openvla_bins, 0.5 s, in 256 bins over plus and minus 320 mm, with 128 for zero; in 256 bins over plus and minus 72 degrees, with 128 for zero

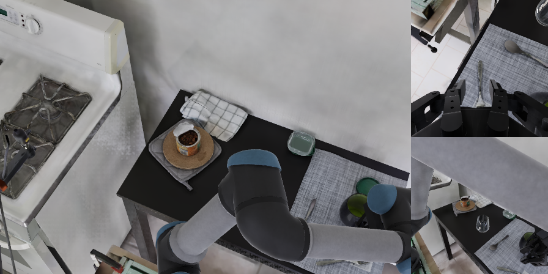R 445 312 1539, -46 55 70, -6 -80 59, 36. Camera 1615, 0 -55 -84

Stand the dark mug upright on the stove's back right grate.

138 97 151 146 144 105 109
